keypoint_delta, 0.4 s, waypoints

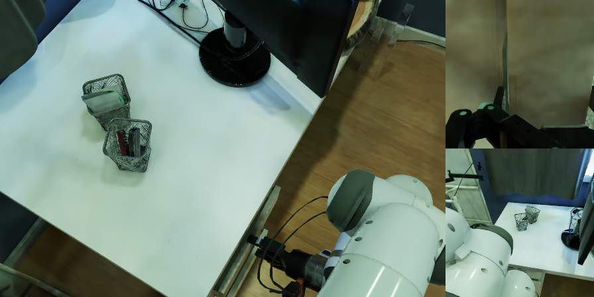R 79 1264 333, -84 30 46, -26 -95 15, 88. Camera 1051, 0 90 44, 100 0 0

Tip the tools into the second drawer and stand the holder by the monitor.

R584498454529530487501543505
